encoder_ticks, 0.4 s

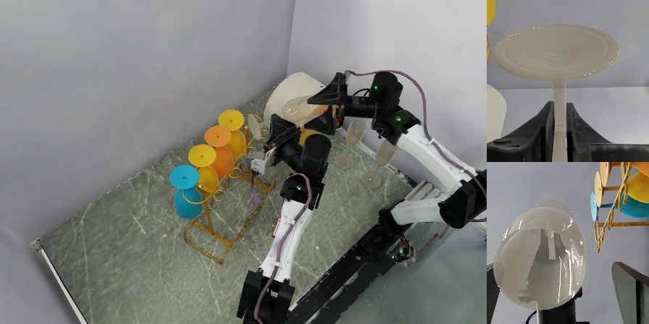R joints -8 63 63 -4 -49 89, 321 -198 420, 76 65 -4, -5 0 -100, 87. L joints -63 105 101 3 -62 -89, 358 -94 432, 100 -1 -1, 1 -3 100, 8. Camera -65 369 1153, 43 -37 -82, -65 -76 0
1959,2766,2765,2006,1489,3060,87,1326,3238,3196,2079,1343,1037,8

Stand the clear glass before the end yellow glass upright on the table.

2000,2792,2788,2030,1541,3065,87,1325,3235,3194,2074,1349,1037,0
